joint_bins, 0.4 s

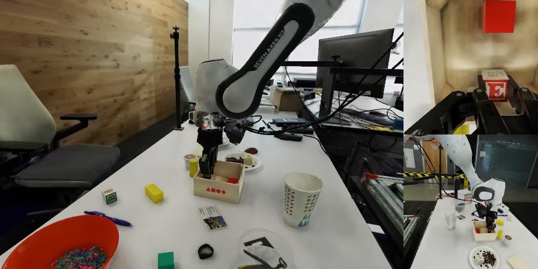R joints 1 28 -1 -118 1 147 1, 593 -1 33, 0 0 -100, 1 100 0, 29. Camera 447 580 384, 27 -90 -33, -96 -28 1

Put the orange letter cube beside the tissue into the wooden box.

128 128 128 128 128 128 128 1
